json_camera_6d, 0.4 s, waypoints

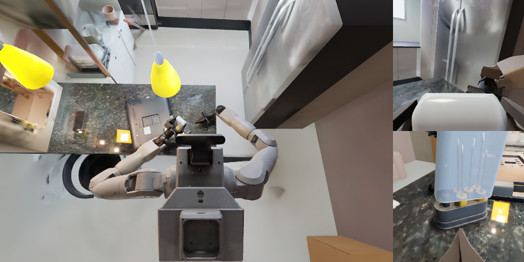R -4 -62 1410, -89 45 5, -43 -87 26, 0. L -111 -69 1291, 69 -72 8, 70 63 -33, 86. Camera 1389, 0 -30 -95
{"right": {"position": [-0.004, -0.062, 1.410], "rotation": [-0.160, -0.213, -0.964, -0.426, -0.866, 0.262], "gripper": 0.000}, "left": {"position": [-0.111, -0.069, 1.291], "rotation": [-0.189, -0.288, -0.939, 0.701, 0.630, -0.335], "gripper": 0.086}}

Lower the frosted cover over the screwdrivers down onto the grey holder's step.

{"right": {"position": [-0.004, -0.062, 1.410], "rotation": [-0.159, -0.213, -0.964, -0.426, -0.866, 0.262], "gripper": 0.000}, "left": {"position": [-0.105, -0.058, 1.295], "rotation": [-0.167, -0.272, -0.948, 0.699, 0.646, -0.308], "gripper": 0.046}}
